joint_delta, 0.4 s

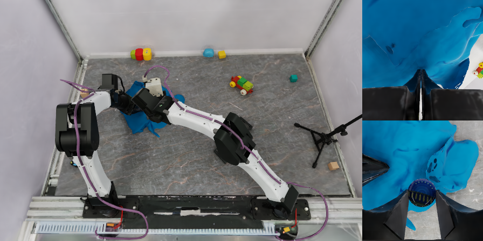R joints 57 141 124 -36 34 33, 384 148 70, 73 12 -67, 19 -98 3, 42. L joints 1 109 67 -21 19 -56, 415 232 33, 43 -32 -85, 68 -51 53, 0. Camera -168 11 945, 50 4 -87, 1 -100 -4

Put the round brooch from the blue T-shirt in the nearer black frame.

R501498602406502504458 L501502500475487502500
